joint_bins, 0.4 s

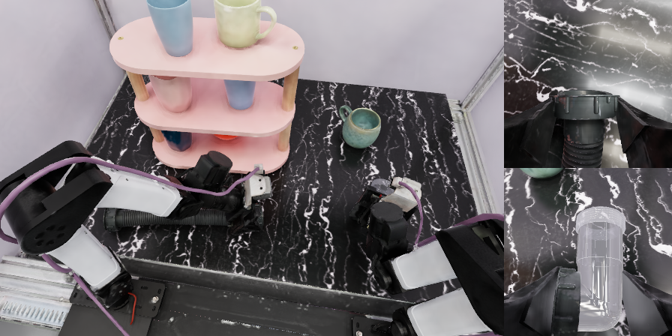R joints 24 88 5 59 32 21, 303 -261 38, 93 -18 -33, -23 -96 -13, 64. L joints -38 92 31 20 30 22, 229 29 37, 20 -81 -56, -97 -25 2, 64. Camera -121 -14 767, 55 9 -83, 16 -99 0

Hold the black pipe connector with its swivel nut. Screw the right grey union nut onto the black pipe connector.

133 86 136 95 125 105 145 128 119 133 114 128 128 146
